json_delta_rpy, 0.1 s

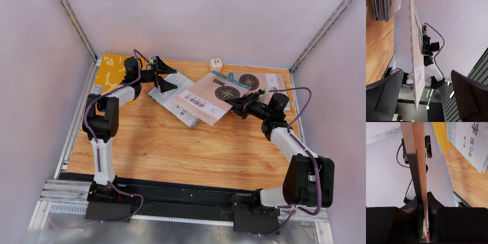R 382 -157 216, 57 79 -23, -32 -4 -95, 6. L 482 80 210, 22 -98 -2, 23 3 97, 77. Camera -42 17 921, 41 1 -91, 7 -100 2

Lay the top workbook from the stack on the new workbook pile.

{"right": {"position": {"x": 0.2, "y": 1.7, "z": 1.1}, "rotation": {"roll": 0.1, "pitch": -0.1, "yaw": 0.6}, "grip": 0.00}, "left": {"rotation": {"roll": -0.2, "pitch": 0.2, "yaw": -0.3}, "grip": 0.93}}
